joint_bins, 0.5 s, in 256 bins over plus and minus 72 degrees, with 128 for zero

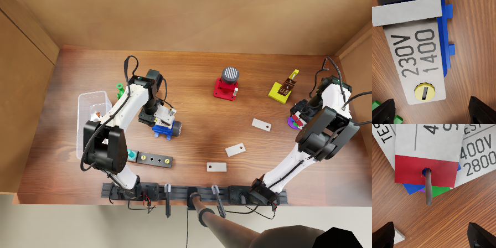R joints -32 122 97 -69 2 17, 324 -463 79, -8 2 -100, -77 -64 5, 64. L joints -14 99 76 -69 -1 95, 296 183 123, -4 1 -100, -95 31 4, 62. Camera -37 23 930, 36 2 -93, 4 -100 -1

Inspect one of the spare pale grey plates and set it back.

142 115 106 134 136 120 154 128 128 128 128 128 49 171
